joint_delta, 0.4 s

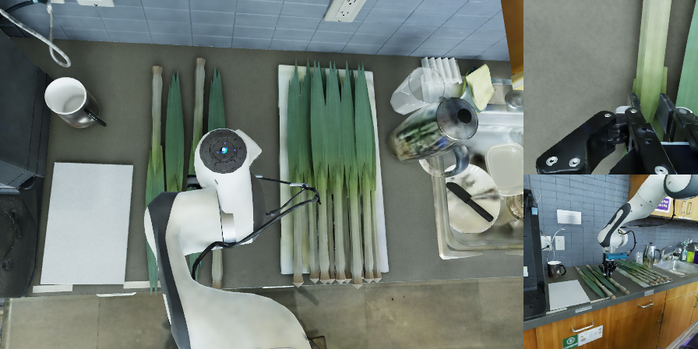R joints 32 28 -23 -111 16 136 6, 609 106 148, 0 0 -100, 13 99 0, 23. Camera 489 141 998, 15 -16 -97, -16 -98 14

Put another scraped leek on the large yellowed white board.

R498426471499458432500477
